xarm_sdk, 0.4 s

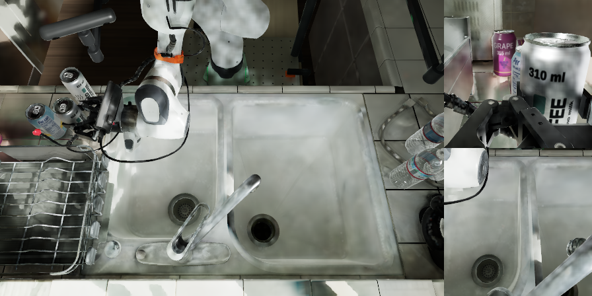R 326 -436 95, -4 -100 -7, -100 4 0, 54. Camera 736 23 839, -41 -2 -91, -5 100 0
arm.set_servo_cartesian([326.4, -435.7, 94.9, 177.5, -86.1, -90.0])
arm.set_gripper_position(522)

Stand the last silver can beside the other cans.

arm.set_servo_cartesian([328.6, -433.9, 94.7, 178.1, -86.1, -90.2])
arm.set_gripper_position(513)
